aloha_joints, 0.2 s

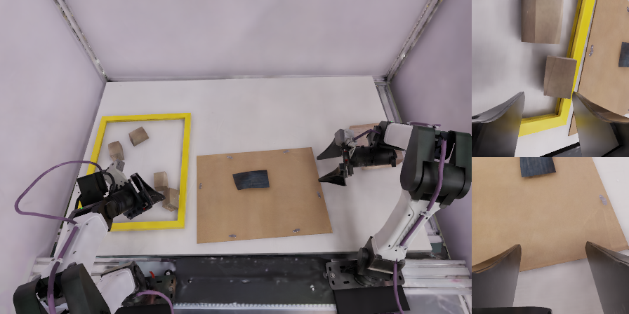R joints -17 112 63 -62 -68 -110, 308 -247 67, 14 93 -35, 99 -16 -2, 76. L joints 16 65 26 -18 32 -15, 242 273 63, 60 -39 -70, 16 -80 58, 56. Camera -98 30 856, 51 -1 -86, -7 -100 -3
[0.278, 1.129, 0.452, -0.310, 0.565, -0.268, 0.65, -0.294, 1.948, 1.107, -1.085, -1.195, -1.929, 0.88]

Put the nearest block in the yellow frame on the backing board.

[0.285, 1.125, 0.457, -0.255, 0.639, -0.229, 0.65, -0.294, 1.949, 1.106, -1.085, -1.187, -1.925, 0.87]
